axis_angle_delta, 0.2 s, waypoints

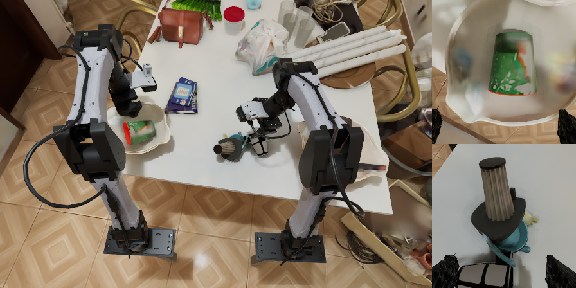R 335 -96 160, -12 51 -85, 91 40 11, 66. L 377 281 207, 8 0 -100, -88 -47 -7, 90. Camera -91 6 858, 46 0 -89, 4 -100 1

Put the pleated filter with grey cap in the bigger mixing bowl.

right position: -0.4 2.4 0.8; rotation: -0.20 0.03 0.98 9.3; gripper: 6.5
left position: 0.0 0.0 0.0; rotation: -0.23 0.97 -0.07 0.8; gripper: 9.1
